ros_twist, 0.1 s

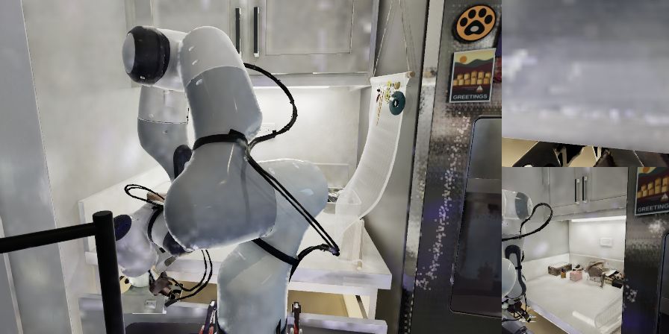R 337 243 -152, 44 -16 -88, 15 98 -11, 32. Camera -408 3 414, 98 0 -21, 0 -100 0

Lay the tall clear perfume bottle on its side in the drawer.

twist: {linear: {x: -0.001, y: -0.005, z: 0.000}, angular: {x: 0.00, y: 0.00, z: -0.03}}
gripper: {position: 0.000}
